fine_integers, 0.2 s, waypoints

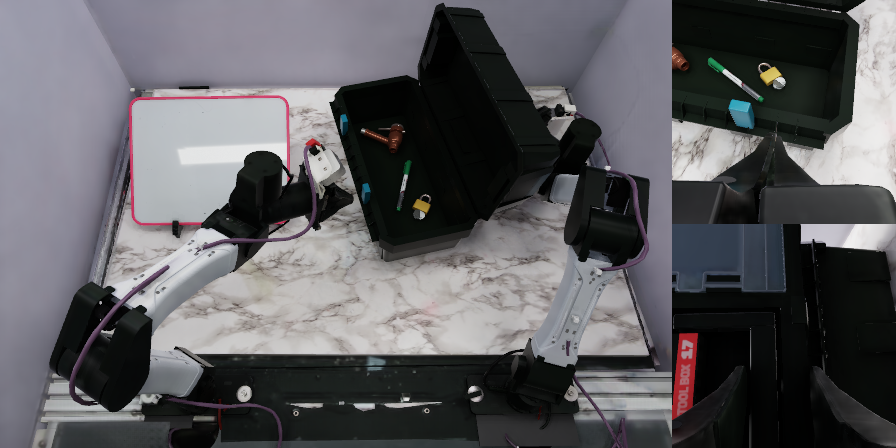R 540 -294 151, 80 60 -3, -4 0 -100, 43. L 307 25 213, 42 -88 -23, -90 -43 1, 0. Camera -157 43 956, 48 0 -88, 0 -100 0
53961,-29396,15131,-14640,7498,-6953,4318,30737,2486,21287,17371,-10847,13609,0

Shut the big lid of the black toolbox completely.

53669,-28298,17538,-16669,6134,-8632,0,30737,2486,21287,17371,-10847,13609,0
